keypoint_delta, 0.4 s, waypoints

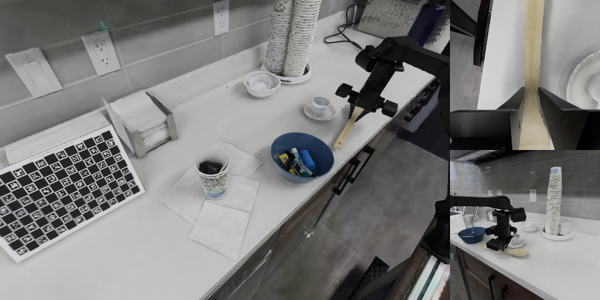R 454 524 654, -15 99 -7, -81 -8 58, 15. Camera 563, 0 73 69, 100 0 0

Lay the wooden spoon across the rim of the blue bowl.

R473428454479499539504497522
